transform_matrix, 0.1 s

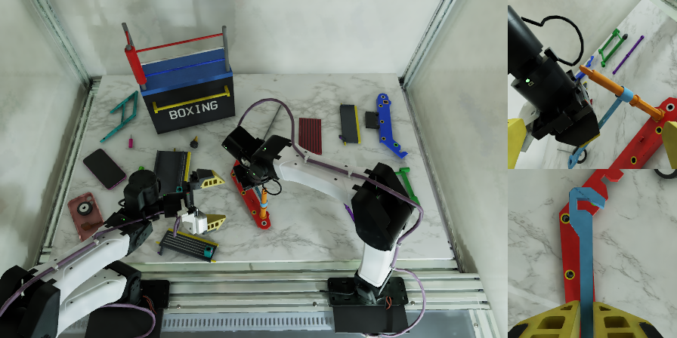R 285 -9 113, 34 13 -93, 39 -92 1, 7. L 183 66 187, 17 -97 -15, -61 1 -79, 92. Camera -170 -5 946, 50 -1 -87, -1 -100 1
right matrix: 0.856 0.391 0.340 0.285 0.368 -0.920 0.133 -0.009 0.365 0.011 -0.931 0.113; gripper: 0.007
left matrix: -0.771 -0.612 0.174 0.183 -0.229 0.012 -0.973 0.066 0.594 -0.791 -0.149 0.187; gripper: 0.092

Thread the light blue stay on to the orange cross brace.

right matrix: 0.858 0.398 0.325 0.285 0.380 -0.917 0.120 -0.008 0.346 0.021 -0.938 0.104; gripper: 0.000
left matrix: -0.772 -0.611 0.175 0.183 -0.229 0.011 -0.973 0.066 0.593 -0.791 -0.149 0.188
